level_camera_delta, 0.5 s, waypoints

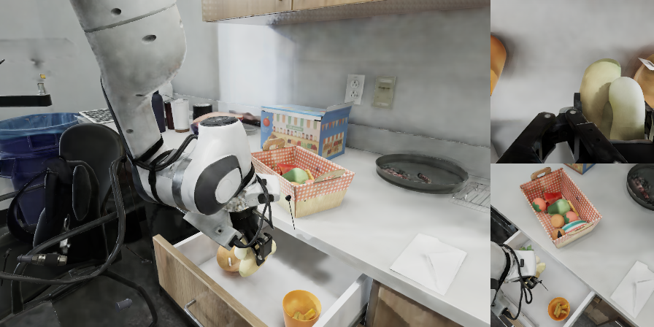R 9 449 567, 16 97 18, -68 -2 73, 53. Camera 589, 0 36 93, 100 1 0

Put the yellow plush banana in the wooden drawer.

R513531512499500498461
